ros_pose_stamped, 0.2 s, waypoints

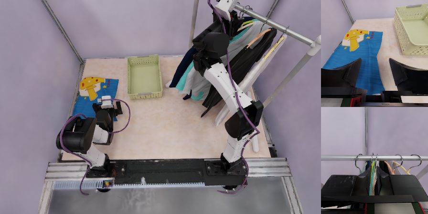R 438 -283 514, 58 -78 24, -81 -58 9, 18. L 355 314 60, 98 14 -16, 13 -99 -9, 91. Camera -145 0 937, 47 2 -88, -2 -100 -3
right_pose: {position: {x: 0.4383, y: -0.2833, z: 0.5139}, orientation: {x: 0.564, y: -0.251, z: 0.687, w: 0.384}}
right_gripper: {position: 0.0178}
left_pose: {position: {x: 0.3549, y: 0.3138, z: 0.0603}, orientation: {x: -0.761, y: -0.019, z: -0.644, w: 0.076}}
left_gripper: {position: 0.0914}

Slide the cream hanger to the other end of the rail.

right_pose: {position: {x: 0.4363, y: -0.2845, z: 0.5179}, orientation: {x: 0.559, y: -0.254, z: 0.691, w: 0.382}}
right_gripper: {position: 0.0183}
left_pose: {position: {x: 0.3549, y: 0.3138, z: 0.0603}, orientation: {x: -0.761, y: -0.019, z: -0.645, w: 0.076}}
